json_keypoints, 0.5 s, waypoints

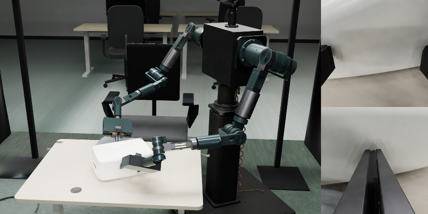R 599 -30 65, 22 78 -58, 97 -15 17, 0. L 595 197 59, 20 -82 -54, -93 1 -37, 80. Camera 994 1672 909, -32 -88 -34, -94 35 0
{"right": {"points": [572.4, -123.9, 135.4, 589.4, -28.8, 63.5, 608.9, -31.8, 67.0]}, "left": {"points": [571.0, 295.2, 123.8, 549.1, 197.8, 40.7, 641.7, 196.5, 77.4]}}

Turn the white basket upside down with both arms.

{"right": {"points": [571.7, -123.5, 129.9, 588.3, -28.4, 58.0, 607.8, -31.3, 61.4]}, "left": {"points": [570.4, 295.6, 117.8, 548.1, 198.2, 34.6, 641.1, 196.9, 71.3]}}
